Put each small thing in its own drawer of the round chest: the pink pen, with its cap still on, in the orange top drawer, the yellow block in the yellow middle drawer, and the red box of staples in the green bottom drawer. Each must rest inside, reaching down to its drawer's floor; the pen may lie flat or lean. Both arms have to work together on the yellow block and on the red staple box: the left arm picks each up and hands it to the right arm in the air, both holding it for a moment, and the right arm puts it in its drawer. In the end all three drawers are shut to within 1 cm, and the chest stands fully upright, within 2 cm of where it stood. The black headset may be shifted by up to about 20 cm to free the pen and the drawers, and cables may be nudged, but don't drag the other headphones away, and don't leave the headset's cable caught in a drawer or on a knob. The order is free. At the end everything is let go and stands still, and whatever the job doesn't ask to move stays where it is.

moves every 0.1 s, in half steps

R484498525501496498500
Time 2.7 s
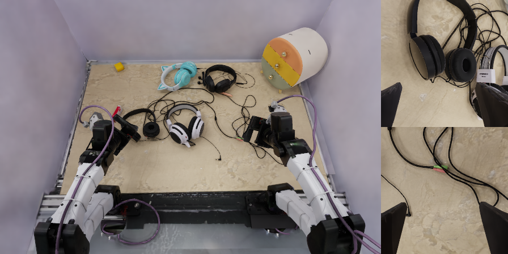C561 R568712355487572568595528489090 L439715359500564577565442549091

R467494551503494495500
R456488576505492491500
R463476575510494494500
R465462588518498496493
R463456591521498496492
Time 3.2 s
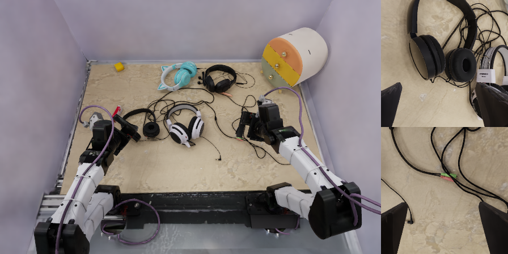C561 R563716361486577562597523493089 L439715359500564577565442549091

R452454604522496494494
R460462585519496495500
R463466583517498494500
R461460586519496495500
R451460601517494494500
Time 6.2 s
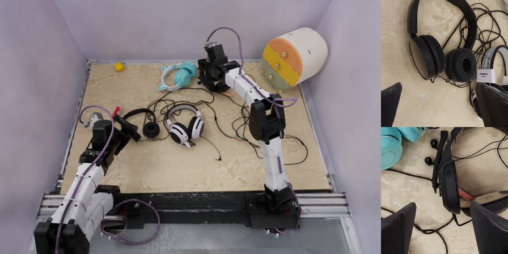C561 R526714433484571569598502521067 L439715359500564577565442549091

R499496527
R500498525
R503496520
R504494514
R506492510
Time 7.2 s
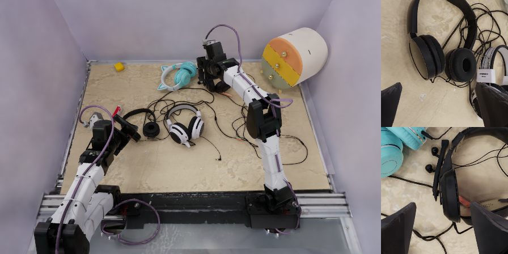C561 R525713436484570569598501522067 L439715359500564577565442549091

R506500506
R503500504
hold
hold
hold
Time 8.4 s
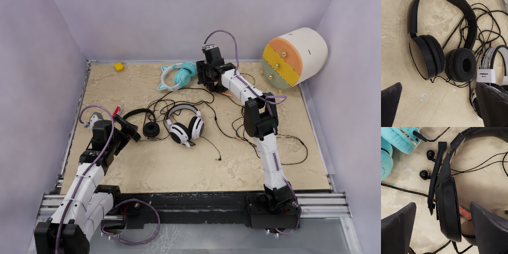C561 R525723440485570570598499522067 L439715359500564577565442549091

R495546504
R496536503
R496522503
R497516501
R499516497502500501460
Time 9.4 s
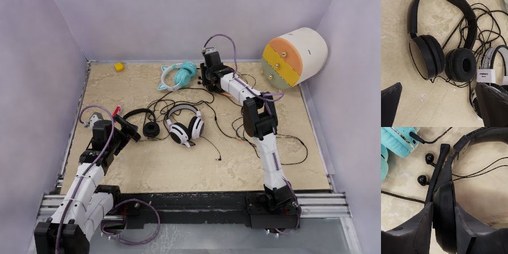C561 R524727441484567572598499522025 L439715359500564577565442549091

R499512490496498500477
R499512490496498500477
R501490494
R500468496494500499490
R501446498494500499490
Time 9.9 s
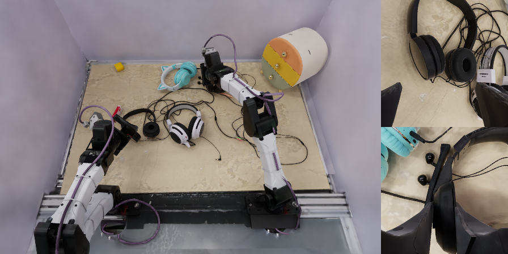C561 R525727441484569571598499522024 L439715359500564577565442549091

R499424502
R498406495
R498392483507500504490
R500392459509500505490
R502372444513500505490
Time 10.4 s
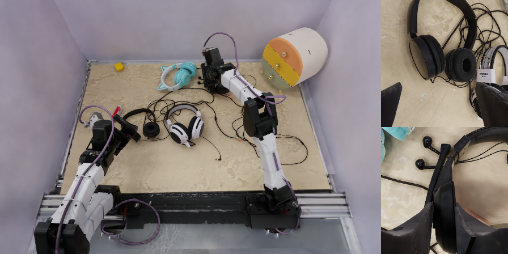C561 R527725435487575564597498523024 L439715359500564577565442549091

R496364454518502508490
R490364453522502510490
R488384448522502510490
R494410442518504508490
R494414442520506509490
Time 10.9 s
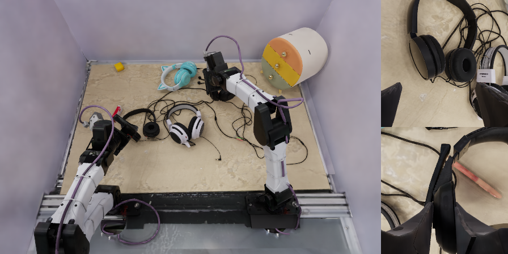C561 R528717419486577562597498525024 L439715359500564577565442549091

R492408448526506510490
R493406450526506510490
R492402448528506511490
R491402449528508511490
R493410450526508510490
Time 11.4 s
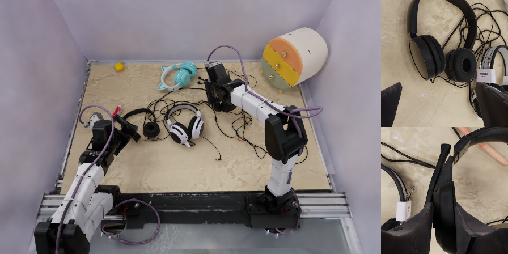C561 R528713402486576563597498525024 L439715359500564577565442549091

R494426449524508511490
R495440451524508511490
R496472470522508510490
R493494492522508510490
R489512517524508511490
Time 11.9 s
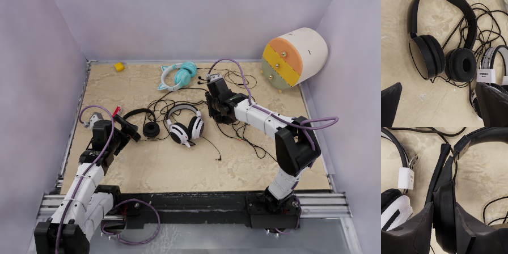C561 R529717389486576563597497525024 L439715359500564577565442549091

R487522527524508511490
R483518534524508511490
R480516539524506511490
R479512538522506510490
R480510537520506509490
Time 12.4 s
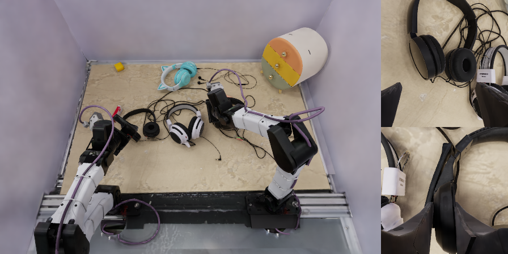C561 R530727390486573567597498524024 L439715359500564577565442549091

R483506530516504509490
R486506522512504507490
R489502517509502505490
R490500515507504504490
R491500511505502503535
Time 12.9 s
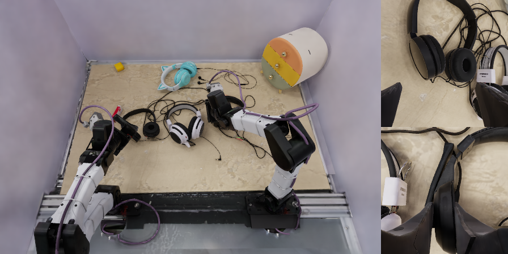C561 R529729392484569570597499523025 L439715359500564577565442549091

R492498510503502502535
R493498508503502502532
R492494510
R491488511505502503500
R491486511505502503500
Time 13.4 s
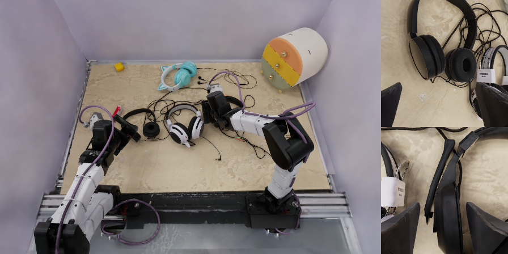C561 R529730392485570570597498523057 L439715359500564577565442549091

R492486510505502503500
R494456510505502503500
R495428509
R496416507
R506400506503504502500 L493498512492512507493
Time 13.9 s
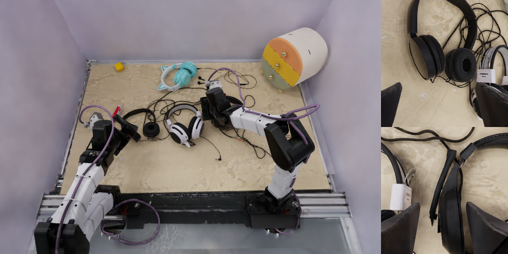C561 R527724394484569571597499522057 L439715359500564577565442549090

R516392504503506499500 L488496525486526513493
R541406513503516495500 L481488538480536519488
R561424522505524491500 L482484545479544521493
R586456530506532485500 L489480537481548522488
R603476537507538483500 L491476532485548519493
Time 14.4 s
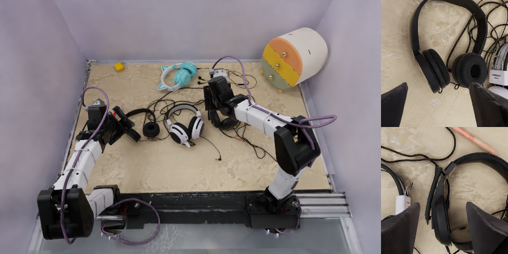C561 R532712398493566575599496513057 L435715366506575565579456544074

R592482535506534485500 L493482521487542516495
R588484540508534486496 L489490519484540516493
R587488546510536485500 L488492518484538516493
R580494542508534486500 L489490519485534515494
R587496546510536485500 L488490521485534515492
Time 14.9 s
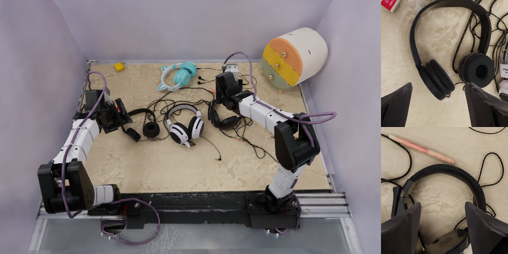C561 R546711405512562577599488495054 L433714372511582556589467531065

R586488550512538486500 L486492522482536515492
R578482548513534489500 L485494519483534514495
R584482551516536488495 L483498523482534515493
R588484551517538486495 L482500520481536514493
R579486546514534487500 L483498518483532514495
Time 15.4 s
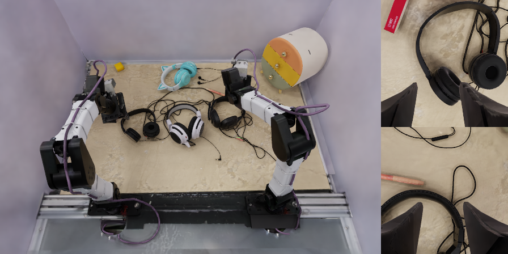C561 R560712413534556576594480473050 L431714379513589544597479514052

R585488549514536487500 L481502522482534515494
R586488550514538487500 L479506518480534516494
R579488546516534488500 L479504521481532514500
R583494548514536487495 L477508521480532516494
R585500549514536487495 L476510519479532518494
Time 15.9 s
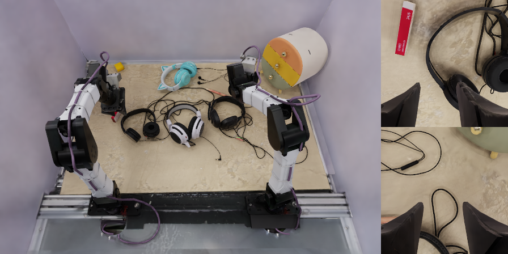C561 R573714422551548571586476454048 L427716386513594533599487498043

R578498548514534487500 L476508519480530516500
R580506549514534487500 L475510520480532516494
R579510546512534486500 L472512517480532516495
R576508549513532489500 L474512518480532516500
R558502532509524491500 L481508505483524514500
